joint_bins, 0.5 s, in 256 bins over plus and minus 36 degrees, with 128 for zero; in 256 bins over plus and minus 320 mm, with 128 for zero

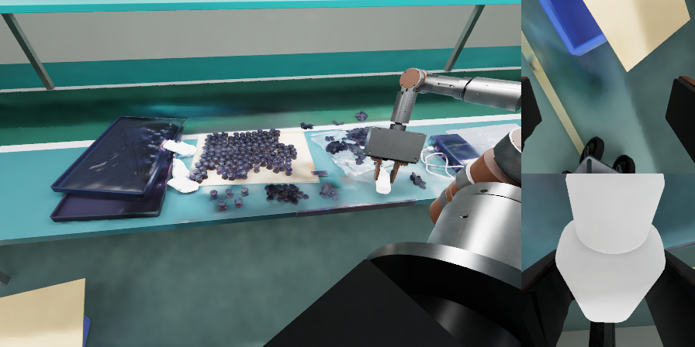R joints 8 -9 -19 -83 112 98 46, 361 -674 58, -29 36 -89, -77 -63 0, 37. L joints -113 -107 73 -119 24 121 -25, 563 459 -34, 24 2 -97, 64 -76 15, 72. Torso joints 348. Base. Head -35 43. Camera 138 -45 582, 59 -43 -68, -58 -81 0

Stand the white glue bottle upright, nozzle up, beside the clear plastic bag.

133 134 135 109 97 137 85 93 128 128 128 128 128 128 128 254 128 128 128 128 128 128
